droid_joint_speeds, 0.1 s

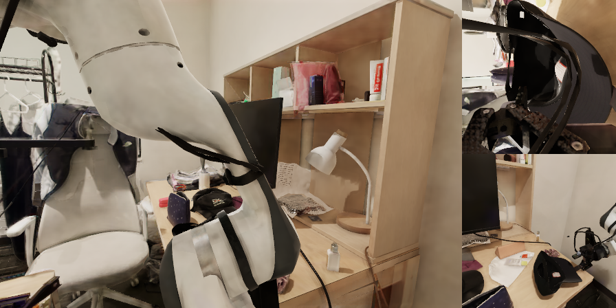R joints -40 31 5 -131 74 107 108, 475 -58 65, 41 85 -33, -11 -32 -94, 87. Camera 225 -489 418, 55 82 -14, 83 -56 2

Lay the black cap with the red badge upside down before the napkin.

[0.00, 0.00, 0.00, 0.00, 0.00, 0.00, 0.00, 0.01]
